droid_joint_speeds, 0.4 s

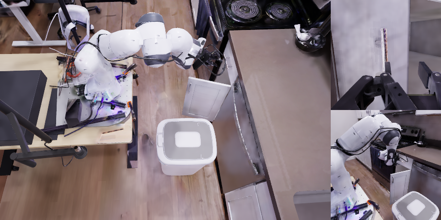R joints -27 54 46 -112 -146 127 39, 714 151 -124, 86 -14 -50, -50 2 -87, 45. Camera 279 -743 989, 5 45 -89, 100 -7 2

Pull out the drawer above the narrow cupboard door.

[0.10, -0.02, -0.07, 0.03, 0.00, -0.03, 0.03, 0.50]
